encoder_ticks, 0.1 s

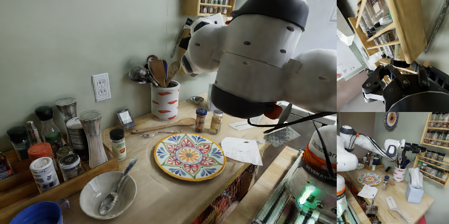R joints -106 -73 88 -133 44 194 53, 643 -184 433, 64 -77 2, 71 60 37, 58. Camera 24 616 467, 64 -62 -46, -69 -73 3
845,1220,3044,540,2549,4254,2653,58

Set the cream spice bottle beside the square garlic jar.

837,1223,3046,546,2547,4257,2653,55
